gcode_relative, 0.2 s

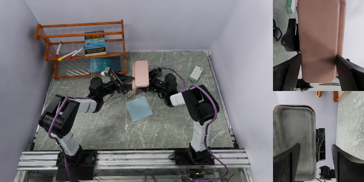R 390 -11 167, 51 86 -2, -3 -1 -100, 59. L 358 19 204, 55 -83 0, 2 1 100, 70. Camera -135 4 952, 50 -1 -86, -1 -100 1

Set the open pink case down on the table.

T1 G91 G1 X1.2 Y0.6 Z0.7 A0.1 B-0.1 C0.1 S53.9
T2 G91 G1 X0.0 Y0.0 Z0.0 A0.0 B0.0 C0.0 S28.4
